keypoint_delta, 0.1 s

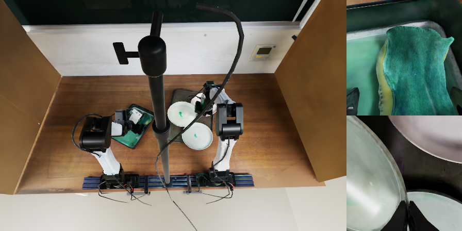R 146 922 534, -29 96 -5, 94 28 -17, 3. L -205 984 519, 45 69 56, 79 -1 -62, 88. Camera 1000, 0 87 50, 100 0 0

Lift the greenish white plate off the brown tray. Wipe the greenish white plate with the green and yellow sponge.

R500500500504501499496499501 L500500502504500498497500503
